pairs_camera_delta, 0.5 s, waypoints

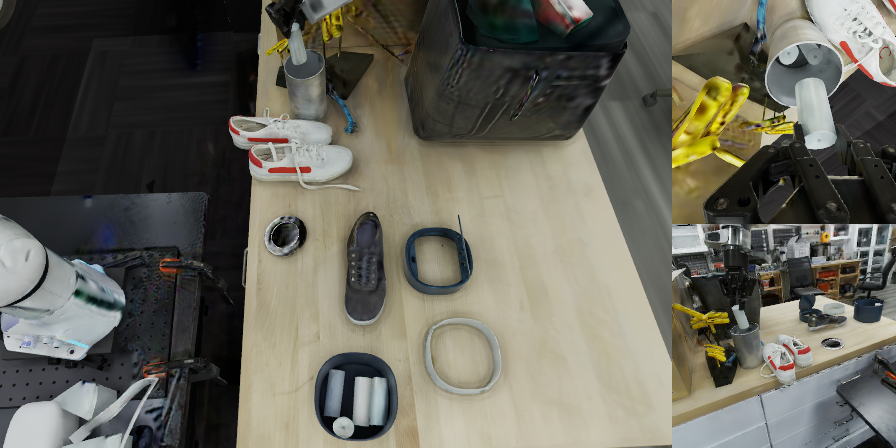R -88 -406 890, -19 25 95, -74 60 -31, 33. Camera 845, -1 -46 -89

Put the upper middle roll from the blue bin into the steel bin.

position x=+6 y=+33 z=+64 rotation rx=+8.3 ry=-11.5 rz=-4.9 grip=-33
